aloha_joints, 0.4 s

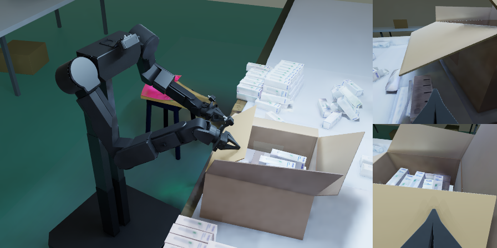R joints -31 -4 27 -86 -9 -5 52, 688 31 341, 81 37 -46, 42 -91 0, 0. L joints -23 -33 5 83 32 -8 23, 443 432 160, 100 -1 -7, -1 -100 -1, 0. Torso joints 0. Base. Camera 1149 -1087 1266, -44 70 -56, 85 53 0
[-0.404, -0.575, 0.087, 1.443, 0.556, -0.147, 0.394, 0.00, -0.544, -0.076, 0.466, -1.494, -0.156, -0.083, 0.912, 0.00, 0.000, 0.000, 0.000, 0.000]

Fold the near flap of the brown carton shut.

[-0.404, -0.575, 0.087, 1.443, 0.556, -0.147, 0.394, 0.00, -0.618, -0.077, 0.512, -1.285, -0.215, -0.094, 0.888, 0.00, 0.000, 0.000, 0.000, 0.000]
